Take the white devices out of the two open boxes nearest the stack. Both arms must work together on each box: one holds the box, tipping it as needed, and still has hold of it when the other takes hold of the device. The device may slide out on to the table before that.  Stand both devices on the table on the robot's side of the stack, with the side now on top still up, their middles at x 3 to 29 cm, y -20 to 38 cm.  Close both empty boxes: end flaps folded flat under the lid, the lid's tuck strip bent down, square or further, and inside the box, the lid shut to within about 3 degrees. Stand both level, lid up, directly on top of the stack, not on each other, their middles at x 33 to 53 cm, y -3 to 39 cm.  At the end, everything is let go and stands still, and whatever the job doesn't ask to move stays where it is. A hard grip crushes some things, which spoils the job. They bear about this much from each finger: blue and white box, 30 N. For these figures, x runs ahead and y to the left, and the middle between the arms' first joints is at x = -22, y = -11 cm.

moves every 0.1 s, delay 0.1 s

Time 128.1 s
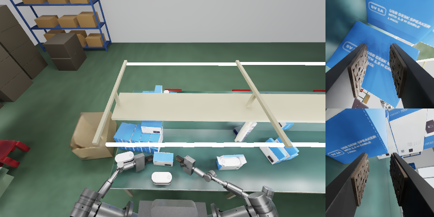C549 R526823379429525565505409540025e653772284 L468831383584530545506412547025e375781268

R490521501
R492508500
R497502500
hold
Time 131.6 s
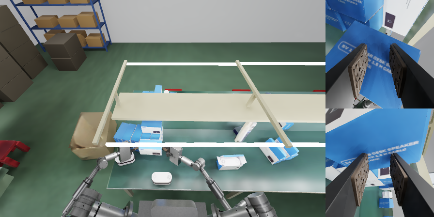C549 R494774382425524562503408539025e609786272 L445774385578532553504412547025e349766264

R498499498 L503500498
R498498499 L503499498
R498499499 L502500498
R498499498 L502500498
R498499498 L503500498
R498499498 L503500498
R499499499 L502500498
R498499498 L502500498
R498499498 L503500498
R499499499 L503500498
R497499506 L502500505
R496499513 L500500513
R495499527 L499499528
R493499540 L498499540
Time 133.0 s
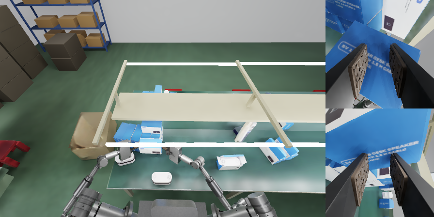C549 R494774387425524562503408539025e608786277 L445774390578532553504412548025e349766268

R492497547 L498498547
R491497549 L498498549
R493500542 L499500543
R494504535 L500503535
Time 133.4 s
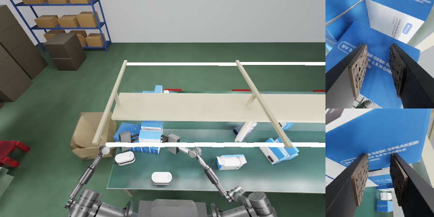C549 R492775407425524562503408539025e607782294 L443775410578532553504412548025e351767285

R496507519 L502506519
R497507505e505496509 L503508506
R498506500e505498504 L503507500
R499503499 L503502499
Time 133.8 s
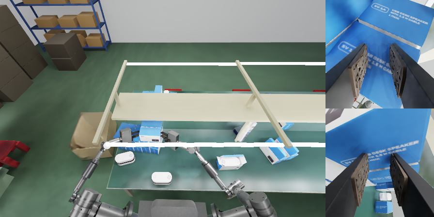C549 R491778415425523562503408539025e608779302 L442777418578532553504412547025e353767292

R502501498 L499501498
R506499498 L495501498
R507499498 L494501499
R508499499 L492500499
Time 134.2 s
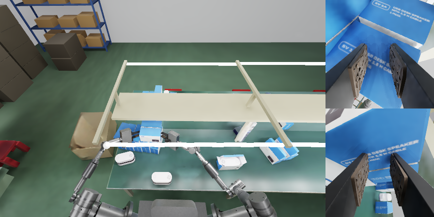C549 R492777414424523561504408539025e610779302 L443777417580531552504412547025e354767292

R505500499 L495500500
hold
hold
hold
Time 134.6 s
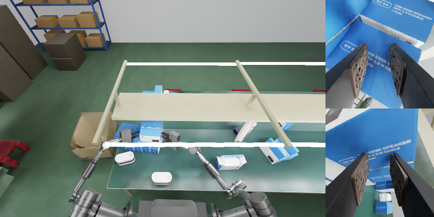C549 R493776413424522561504408539025e611779301 L443778416580532551504412548025e353767292

R503500497500500500540 L497499497500500500540
R506499494500500500540 L494499495500500500540
R509498481500500500534 L490498482500500500534
R512496469500500500514 L488495469500500500514
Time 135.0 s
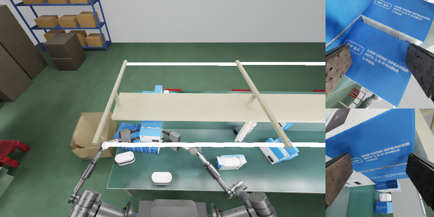C549 R494776410424522561504408539070e612780298 L441777414580531551504412547069e352767289

R510494460 L489495460
R508494455 L491496455
R506496467 L494498467
R504498479 L495499479
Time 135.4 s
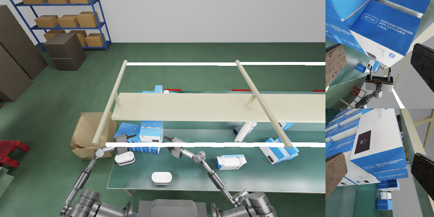C549 R497774394424523560503408539078e615784285 L437775398581531550505412547077e348766275

R502500490 L497500490
R501501498 L499501498
hold
hold
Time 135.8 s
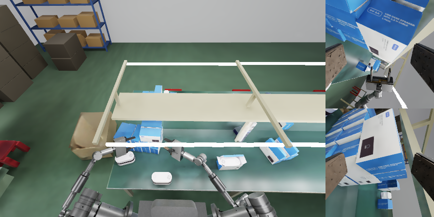C549 R498773390424522561504408538078e616785281 L436774394581531550505412547077e347765271

hold
hold
hold
hold
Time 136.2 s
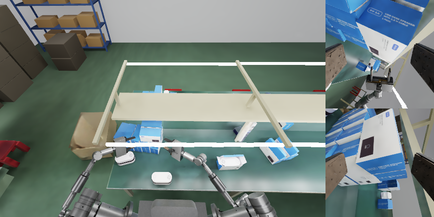C549 R498773390424522561504408538078e616785281 L436774394581531550505412547077e347765271

hold
hold
hold
hold
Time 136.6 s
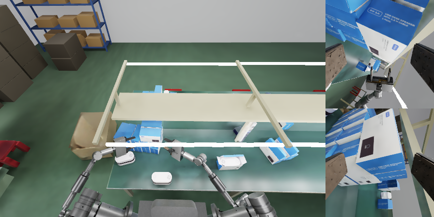C549 R498773390424522561504408538078e616785281 L436774394581531550505412547077e347765271

hold
hold
hold
hold
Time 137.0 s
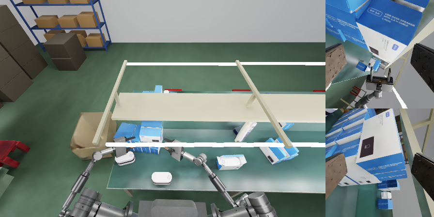C549 R498773390424522561503408538078e616785281 L436774394581531550505412547077e347765271

done
